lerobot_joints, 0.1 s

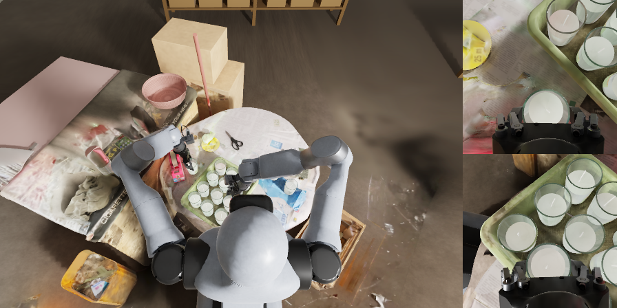R joints -137 -73 80 101 69 -28 -28, 365 57 92, -8 32 -94, 97 24 0, 68. L joints 136 60 -59 -61 -68 11 48, 598 267 86, 4 -21 -98, -97 -23 1, 69. Camera -136 38 1261, 57 0 -82, 0 -100 -1
{"right_j1.pos": -137.0, "right_j2.pos": -73.2, "right_j3.pos": 79.9, "right_j4.pos": 100.8, "right_j5.pos": 68.5, "right_j6.pos": -28.0, "right_j7.pos": -28.0, "right_grip.pos": 76, "left_j1.pos": 136.2, "left_j2.pos": 59.9, "left_j3.pos": -58.7, "left_j4.pos": -61.2, "left_j5.pos": -67.9, "left_j6.pos": 10.8, "left_j7.pos": 47.8, "left_grip.pos": 77}

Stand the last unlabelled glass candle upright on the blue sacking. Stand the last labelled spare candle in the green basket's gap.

{"right_j1.pos": -131.1, "right_j2.pos": -72.1, "right_j3.pos": 81.1, "right_j4.pos": 103.2, "right_j5.pos": 71.5, "right_j6.pos": -28.7, "right_j7.pos": -30.8, "right_grip.pos": 63, "left_j1.pos": 129.6, "left_j2.pos": 58.8, "left_j3.pos": -58.1, "left_j4.pos": -64.3, "left_j5.pos": -67.3, "left_j6.pos": 12.8, "left_j7.pos": 50.9, "left_grip.pos": 63}
